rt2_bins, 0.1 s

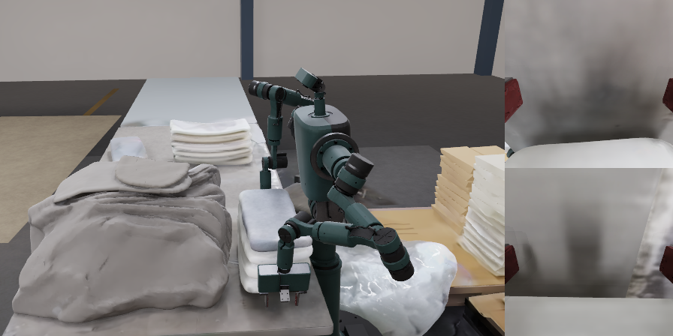R 188 -97 36, -1 18 -98, -100 2 2, 85. L 217 458 66, -1 -24 -97, 100 -3 0, 85. Camera 441 1714 971, -10 -93 -34, -99 11 0

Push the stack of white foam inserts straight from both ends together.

0 128 133 128 128 128 128 0 129 126 125 130 128 129 1
